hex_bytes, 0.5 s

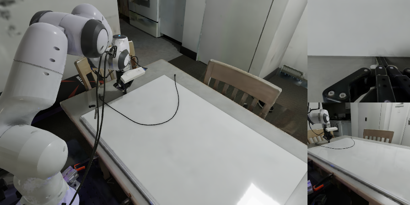R -168 781 972, -1 100 2, -75 0 -66, 0. Camera 793, 0 66 75, 100 0 0

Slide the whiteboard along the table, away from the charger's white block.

98580C8188107F8805FF9
